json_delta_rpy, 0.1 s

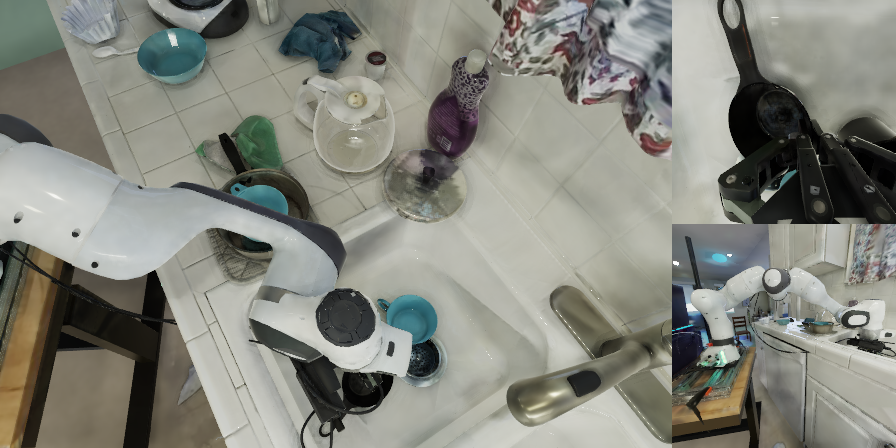R 764 -195 54, 9 1 -100, -47 88 -3, 4. Camera 713 -328 896, 3 45 -89, 100 -6 0

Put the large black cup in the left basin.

{"arm": {"position": {"x": -0.1, "y": 0.2, "z": 0.6}, "rotation": {"roll": 0.0, "pitch": 0.2, "yaw": 0.1}, "grip": 0.00}}
